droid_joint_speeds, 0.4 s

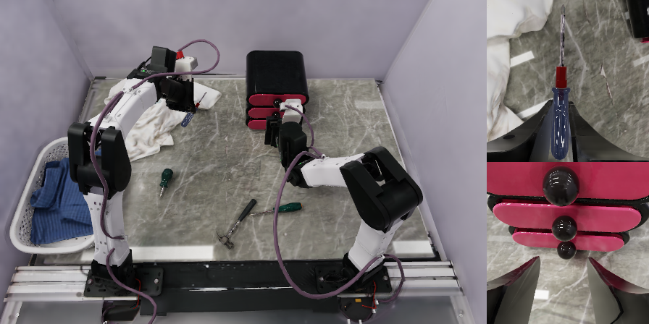R joints 30 105 46 43 25 6, 445 -127 104, 97 7 -24, 7 -100 -1, 55. L joints -13 122 107 -40 15 -1, 500 151 128, 50 -38 -78, -35 -91 22, 18. Camera -124 9 860, 50 -3 -86, -2 -100 2

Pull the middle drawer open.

[0.00, 0.00, 0.00, 0.00, 0.00, 0.00, 0.33, 0.00, 0.01, 0.01, -0.02, 0.00, 0.02, 1.00]
